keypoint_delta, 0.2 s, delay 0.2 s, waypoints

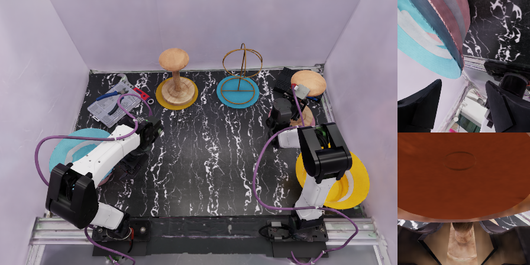R 381 822 614, 71 4 71, 71 -3 -71, 31. L -300 810 329, -57 82 4, 73 53 -43, 64. Camera 958, -2 86 50, 100 2 0

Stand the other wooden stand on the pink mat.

R501521501525496477481499520 L499499499504503500497498503
